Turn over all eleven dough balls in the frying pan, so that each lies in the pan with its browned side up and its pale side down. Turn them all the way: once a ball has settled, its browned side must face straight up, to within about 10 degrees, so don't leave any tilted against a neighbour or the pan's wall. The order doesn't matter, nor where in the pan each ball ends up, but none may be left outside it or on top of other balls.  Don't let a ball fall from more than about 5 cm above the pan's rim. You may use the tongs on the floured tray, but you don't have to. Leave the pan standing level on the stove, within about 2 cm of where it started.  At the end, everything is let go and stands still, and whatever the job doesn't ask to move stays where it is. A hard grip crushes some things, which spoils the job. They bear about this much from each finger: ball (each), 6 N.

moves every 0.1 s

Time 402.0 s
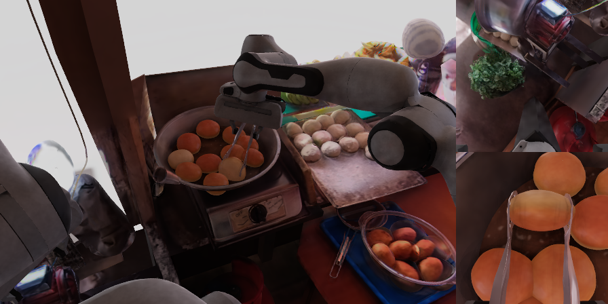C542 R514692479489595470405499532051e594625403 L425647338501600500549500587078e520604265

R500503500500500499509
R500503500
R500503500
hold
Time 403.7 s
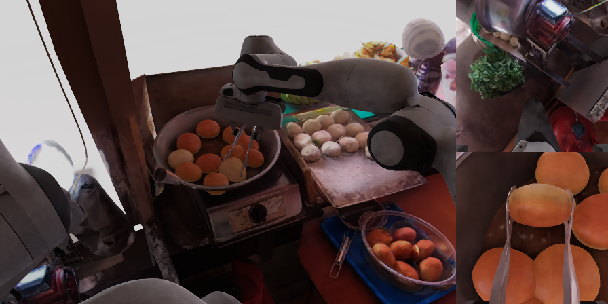C542 R515693479490595470405500531051e594625402 L425647338501600500549500587078e520604265

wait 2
R498483498504500499500
R497465496510500497500
R495444491517500494500
R495428485522500493500
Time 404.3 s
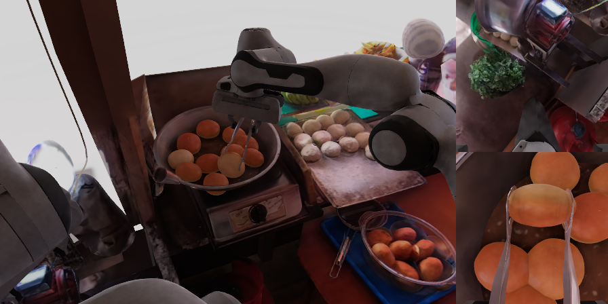C542 R513685481493598480405499532051e593621400 L425647338501600500549500587078e520604265

R493432484524498492500
R495443486525496491500
R494464493524494491500
R492480500524493491500
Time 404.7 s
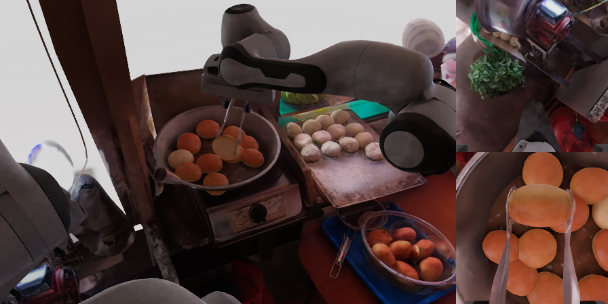C542 R507666479501600506404499527051e592612391 L425647338501600500549500587078e520604265

R490490504523492492500
R489493506523492493500
R489493505524492494500
R490491504524492495500
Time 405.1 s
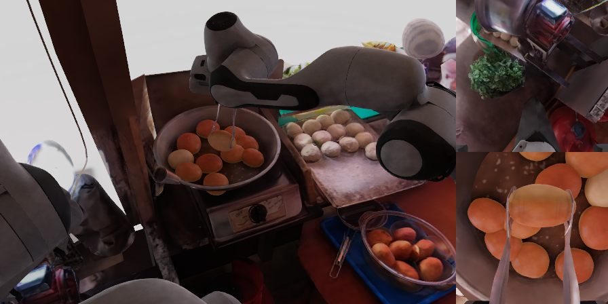C542 R501664483506595532402499519051e588611387 L425647338501600500549500587078e520604265

R492491501524492495500
R494491500524491495500
R496492499524491496500
R497494498523491496500
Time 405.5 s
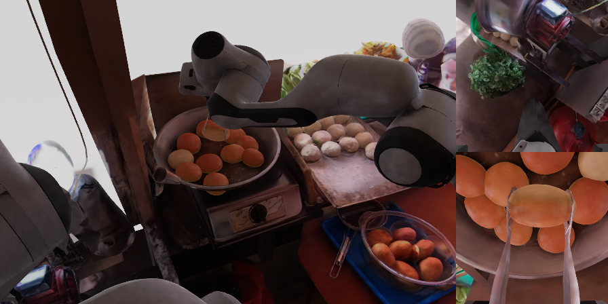C542 R494661486505582557400499510051e586610383 L425647338501600500549500587078e520604265

R499497498523492497500
R501498498523492498500
R503505496523492498500
R505511494523493499500
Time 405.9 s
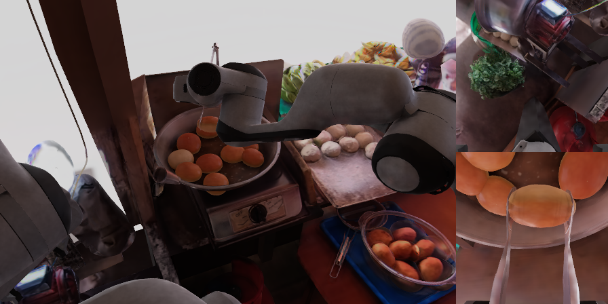C542 R490661487501563578400500501051e584609379 L425647338501600500549500587078e520604265

R508524488522495499500
R511535482521496500500
R512533482515498500500
R512536481514499500500
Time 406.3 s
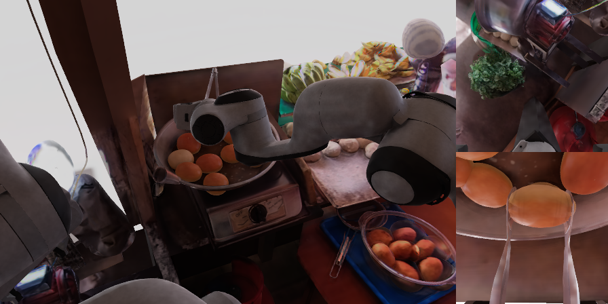C542 R489670483497543590400500497051e580609374 L425647338501600500549500587078e520604265

R512537481515500499500
R513531485513500499500
R514532485515502499500
R514531486516502499500
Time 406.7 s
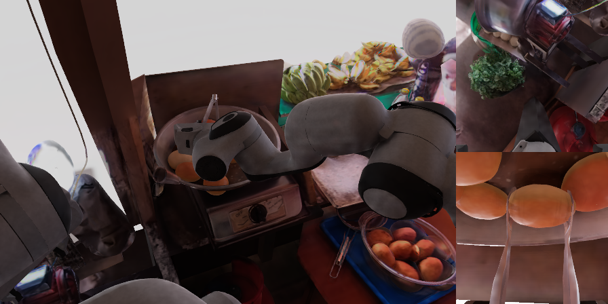C542 R489679479496528596400500495051e576612370 L425647338501600500549500587078e520604265

R514527488514502500500
R514525490511502499500
R515517496506502499514
R515509500503502499500
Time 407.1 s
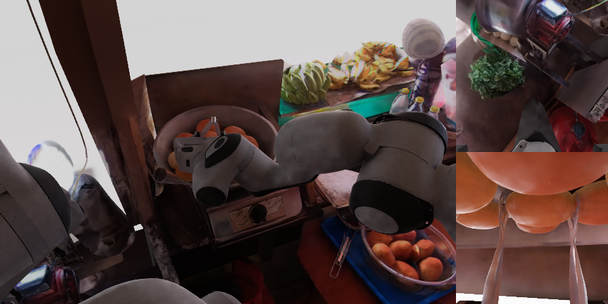C542 R489685475495516599400499496064e572615367 L425647338501600500549500587078e520604265

R516503502501502499495
R516501503500502499495
R515501502
R515501501500502499495
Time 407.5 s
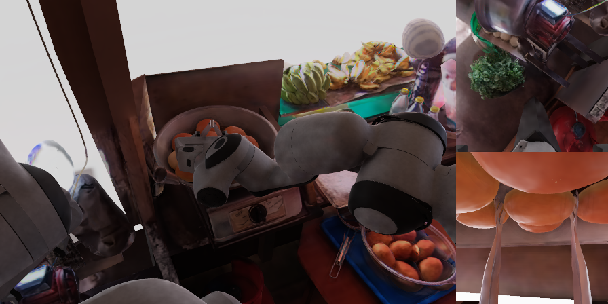C542 R489685476496515599400499496064e571615367 L425647338501600500549500587078e520604265

R513502499500501499495
R511502497500501499495
R508502496
R506501496
